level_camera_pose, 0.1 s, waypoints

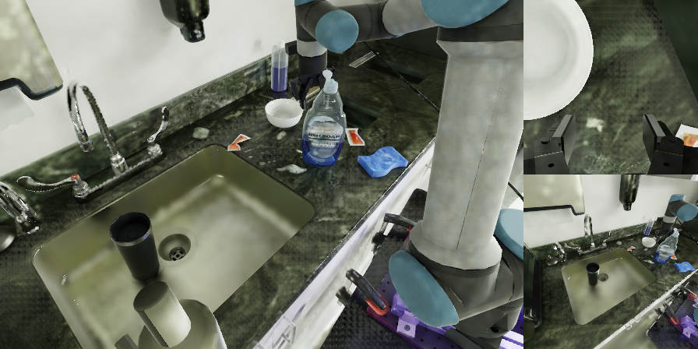R 146 480 808, 13 99 5, 94 -13 31, 50. Camera 576, 0 69 72, 100 1 0
R537620452513599505594487531050

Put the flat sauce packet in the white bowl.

R562626445503600500600497508050
